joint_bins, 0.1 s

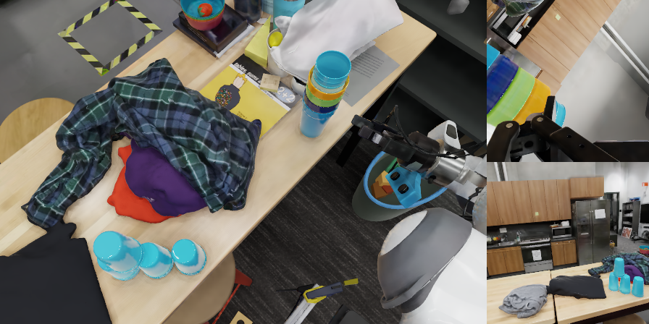R joints -95 48 -1 -95 79 66 -96, 550 216 243, -31 93 19, -60 -34 72, 88. Camera 123 149 909, 30 26 -92, 65 -76 0

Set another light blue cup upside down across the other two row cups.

127 132 130 133 132 129 118 254
